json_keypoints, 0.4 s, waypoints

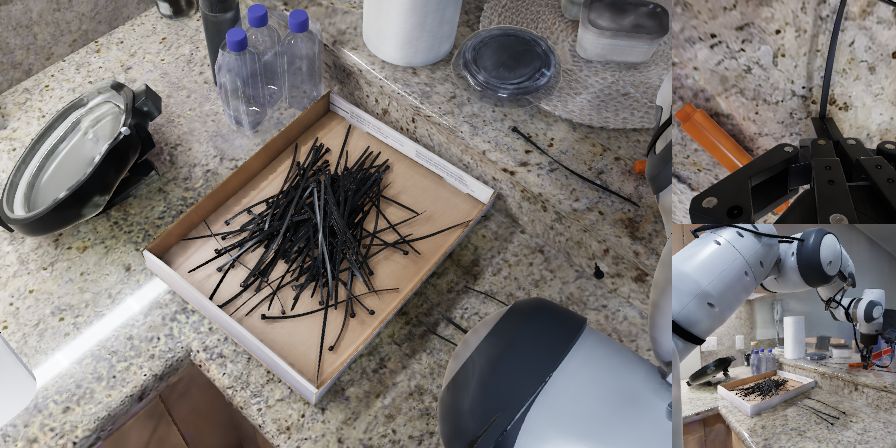R 780 -127 141, 18 12 -98, -98 6 -17, 4. Camera 98 12 861, 49 28 -82, 50 -86 0
{"arm": {"points": [759.0, -142.4, 258.3, 792.1, -128.1, 143.3, 768.8, -126.7, 139.2]}}

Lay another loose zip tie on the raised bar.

{"arm": {"points": [759.4, -138.8, 253.5, 798.5, -120.8, 140.0, 762.0, -119.1, 133.7]}}
